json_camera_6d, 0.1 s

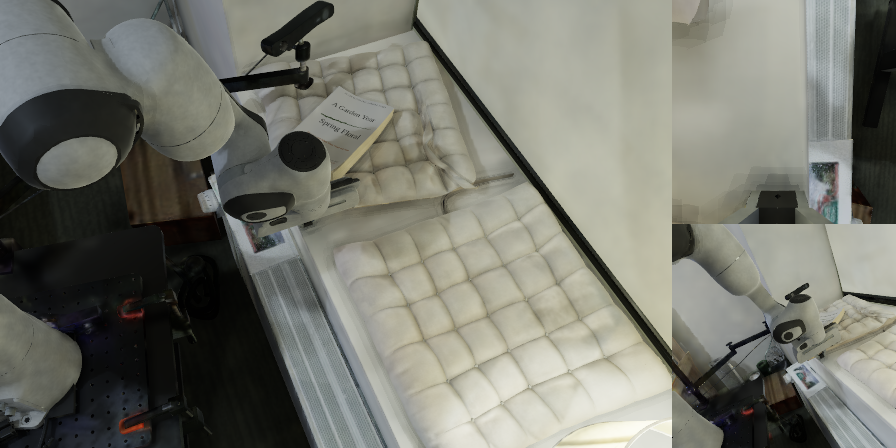R -57 -6 1084, -2 36 93, -94 31 -15, 0. Camera 938, 0 -52 -85
{"arm": {"position": [-0.057, -0.006, 1.084], "rotation": [0.346, 0.879, -0.329, -0.938, 0.314, -0.146], "gripper": 0.000}}

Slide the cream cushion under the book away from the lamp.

{"arm": {"position": [-0.113, -0.022, 1.087], "rotation": [0.377, 0.876, -0.302, -0.924, 0.333, -0.188], "gripper": 0.000}}
